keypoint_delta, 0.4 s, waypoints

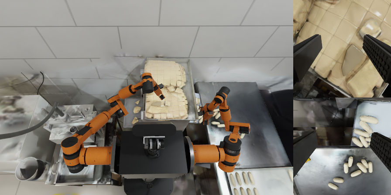R 416 1139 467, -2 100 4, -3 -4 100, 72. L 104 988 586, 30 93 20, 54 1 -84, 60. Camera 1492, 1 87 50, 100 -1 0

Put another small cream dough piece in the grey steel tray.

R502500499500500501500500501 L557519470503498493504498504
